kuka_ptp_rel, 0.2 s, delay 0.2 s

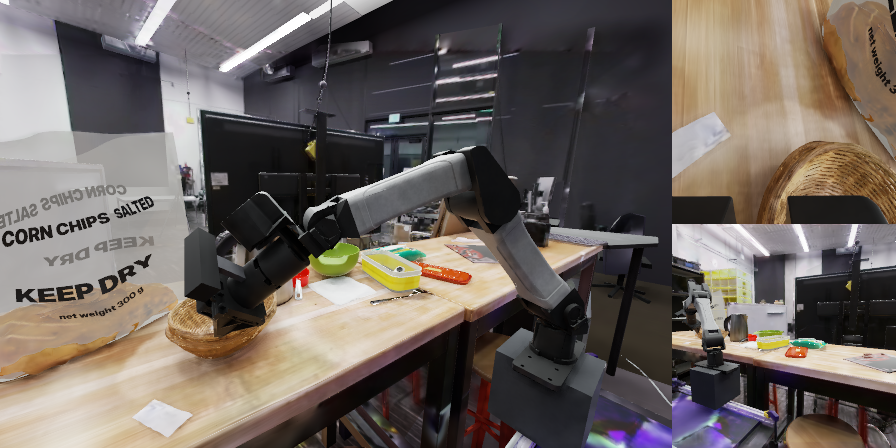R joints 65 134 112 -19 10 -33, 307 529 82, 47 60 -64, 85 -13 50, 3. Camera -103 616 327, 78 -60 -17, -60 -80 3

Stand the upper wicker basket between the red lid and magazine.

PTP_REL {A1 0.32, A2 -5.72, A3 -2.28, A4 -3.27, A5 3.86, A6 3.12}
GRIP(0.0)
